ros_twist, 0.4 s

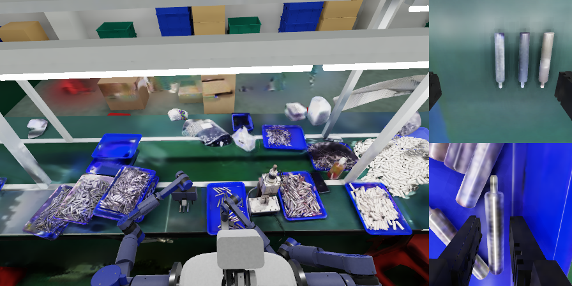R 374 20 22, 0 1 -100, -100 0 0, 17. L 515 256 85, -7 0 -100, 2 100 0, 69. Camera -92 42 1310, 67 2 -74, -1 -100 -3

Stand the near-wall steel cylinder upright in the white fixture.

right_twist: {linear: {x: 0.004, y: 0.003, z: -0.009}, angular: {x: 0.00, y: 0.00, z: 0.00}}
right_gripper: {position: 0.017}
left_twist: {linear: {x: 0.000, y: 0.000, z: 0.000}, angular: {x: 0.00, y: 0.00, z: 0.00}}
left_gripper: {position: 0.070}
